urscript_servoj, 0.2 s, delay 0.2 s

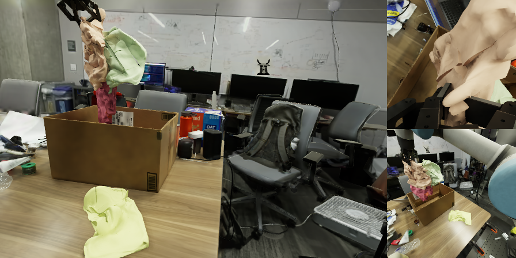R joints -182 -53 29 -96 -91 -17, 826 105 611, 52 -4 -85, 21 -96 17, 7. Camera -26 -200 456, 95 -16 -26, -14 -99 7
servoj([-3.1691, -0.9320, 0.4980, -1.6827, -1.5941, -0.2948])
rq_move(235)

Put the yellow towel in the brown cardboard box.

servoj([-3.1820, -0.7647, 0.4963, -1.6653, -1.5857, -0.3026])
rq_move(255)
